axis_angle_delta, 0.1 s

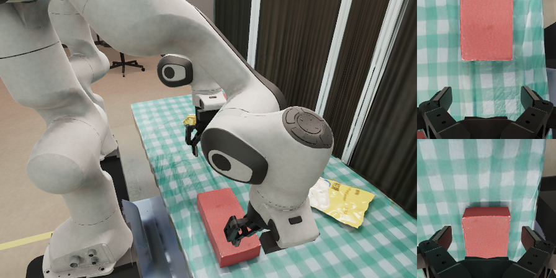R 324 -475 170, 1 26 -97, -100 7 1, 85. L 346 -144 168, -2 -19 -98, -100 6 1, 85. Camera 98 -792 654, 30 79 -53, 94 -35 0

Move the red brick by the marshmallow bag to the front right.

right position: 0.1 0.1 0.0; rotation: 0.36 -0.60 0.72 0.2; gripper: 8.5
left position: 0.0 0.0 0.0; rotation: -0.61 -0.54 -0.58 0.1; gripper: 8.5
